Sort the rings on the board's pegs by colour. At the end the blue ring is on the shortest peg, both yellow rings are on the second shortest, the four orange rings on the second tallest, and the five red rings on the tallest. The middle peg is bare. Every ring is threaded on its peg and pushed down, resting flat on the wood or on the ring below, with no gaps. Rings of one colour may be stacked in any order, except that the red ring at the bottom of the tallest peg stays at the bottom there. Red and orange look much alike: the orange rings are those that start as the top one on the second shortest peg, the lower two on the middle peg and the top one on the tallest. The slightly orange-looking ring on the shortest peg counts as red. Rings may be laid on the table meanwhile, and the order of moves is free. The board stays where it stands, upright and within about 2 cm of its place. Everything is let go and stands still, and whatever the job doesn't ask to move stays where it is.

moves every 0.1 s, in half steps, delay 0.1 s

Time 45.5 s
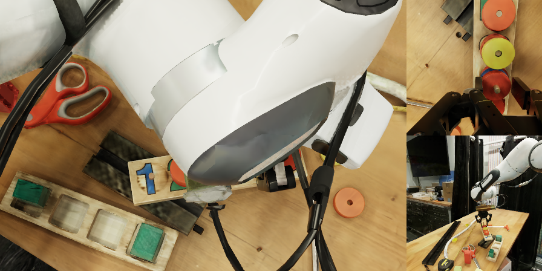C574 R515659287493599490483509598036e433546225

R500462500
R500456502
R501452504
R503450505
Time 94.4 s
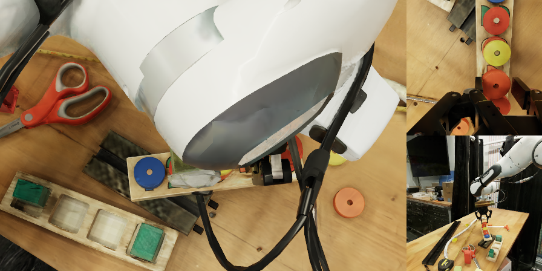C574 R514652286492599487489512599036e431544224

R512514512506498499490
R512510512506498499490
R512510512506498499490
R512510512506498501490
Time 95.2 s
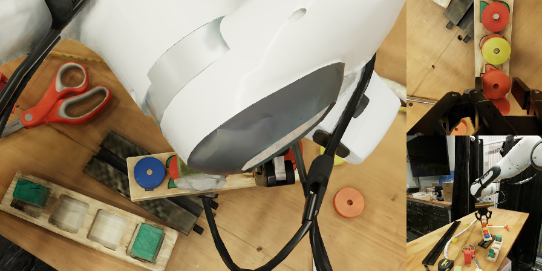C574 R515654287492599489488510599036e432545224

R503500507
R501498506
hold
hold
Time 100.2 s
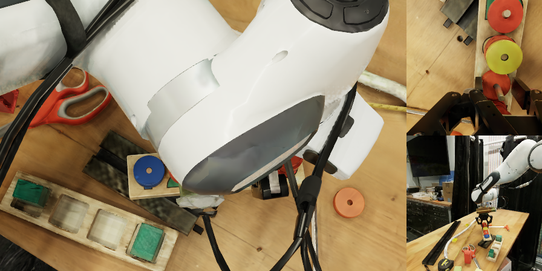C574 R515663285493599489486510598036e433546226

R503508505
R503508505
R503508505
R503506505
R503504505
R503502505
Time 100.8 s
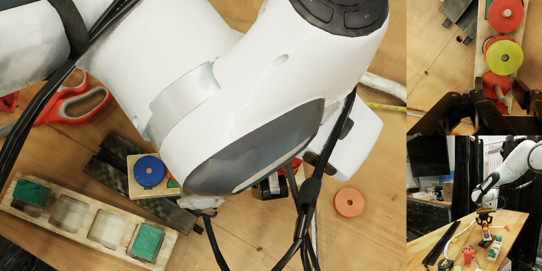C574 R515664285492599490486509599036e433547226

R503500505
R503500505
R503500505
R504500503
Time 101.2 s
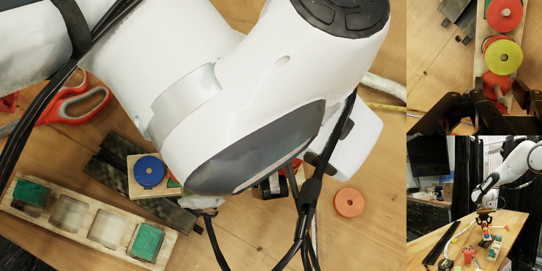C574 R515664286492599490486509599036e434547226

hold
hold
hold
hold
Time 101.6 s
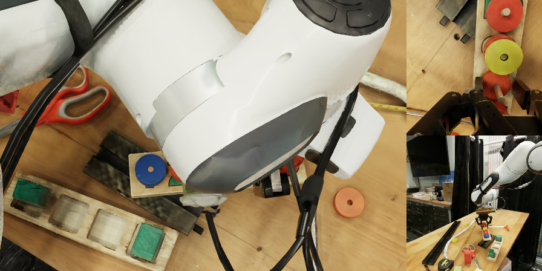C574 R515664286493599490486509599036e434547227

hold
R498498498500500502518
R498498498500500502518
R498498498500500502518
R496498499500500500511
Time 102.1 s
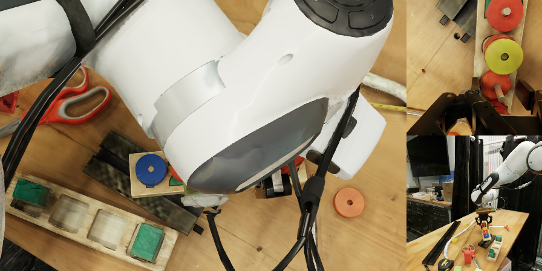C574 R516665286492599490486509599047e434547227

R498490502
R498482502
R488464502
R476450500
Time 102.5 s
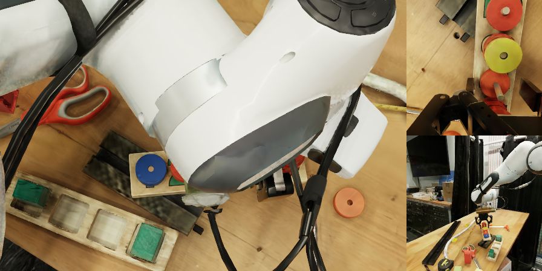C574 R516664287492599490486508599054e434547226

R446448495498502500500
R420450491498504500500
R417462486498506498500
R414484478496508497500
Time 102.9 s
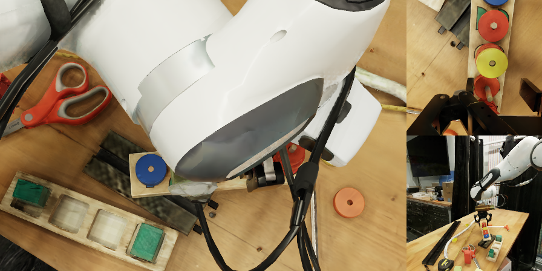C574 R511658289491599491485507599054e431545224

R422498471497508495500
R432508469497506495500
R444512473497506493500
R451510476497506491500
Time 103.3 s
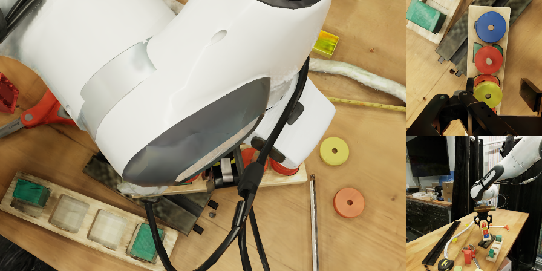C574 R501658287489599490487508599054e427541221

R463504480499506492500
R474506484499504492500
R483506483499504492500
R488510484499504492500
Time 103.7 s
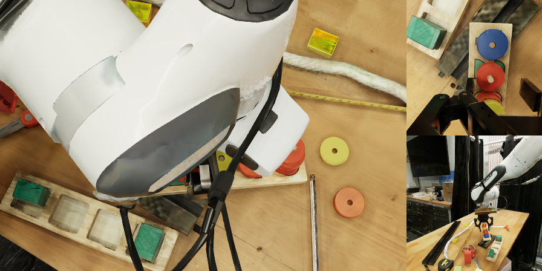C574 R497660286489599490488508599054e425540220

R490514484499504492500
R490516486499504492500
R490512488499504494500
R491508490499504494500
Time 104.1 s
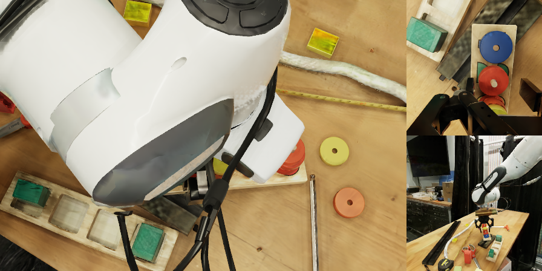C574 R496662285489599490488508599054e425540220

R493504493499504494500
R495502493499504494500
R495502493499504494500
R495502493499504494500
R495500493499502494500
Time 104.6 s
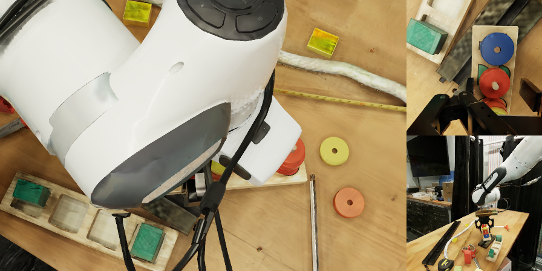C574 R496663285490599490489509599054e425539220

R493498495
R495494495
R497492495
R501494496
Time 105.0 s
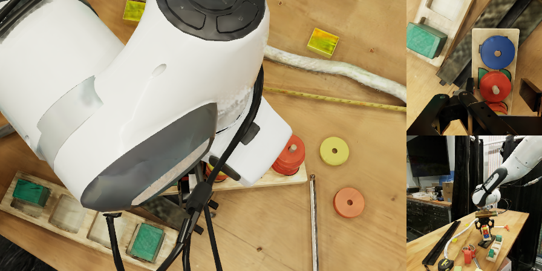C574 R495664285492599490489509599054e424539219

R503496496
R502500498
R502502498
hold
